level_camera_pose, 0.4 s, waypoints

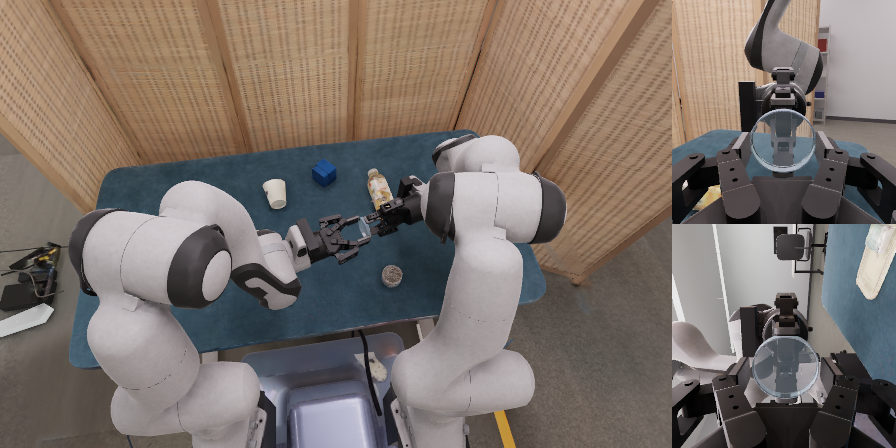R 84 910 558, -92 0 -40, 0 100 0, 62. L 61 912 548, 92 0 40, 40 0 -92, 56. Camera 1129, 0 85 53, 100 0 0
R521728390408500460500600500062 L515728387592500540540500408056

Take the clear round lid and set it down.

R521728390408500460500600500016 L515728387592500540540500408016
